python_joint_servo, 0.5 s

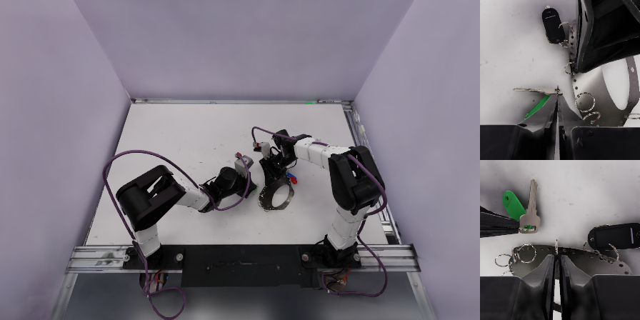R joints 23 109 68 -39 -29 -17, 282 -106 31, -4 51 -86, 67 -62 -40, 2. L joints -50 106 37 44 5 -24, 266 -49 36, 52 -73 -44, -63 -67 38, 3. Camera -110 11 854, 52 -1 -86, -1 -100 0
right.servo_j([0.400, 1.894, 1.185, -0.673, -0.502, -0.293])
right.gripper.move(0.002)
left.servo_j([-0.865, 1.857, 0.653, 0.760, 0.082, -0.410])
left.gripper.move(0.003)

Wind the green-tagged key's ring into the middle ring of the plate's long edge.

right.servo_j([0.401, 1.899, 1.174, -0.667, -0.503, -0.297])
right.gripper.move(0.015)
left.servo_j([-0.865, 1.831, 0.635, 0.778, 0.077, -0.358])
left.gripper.move(0.000)
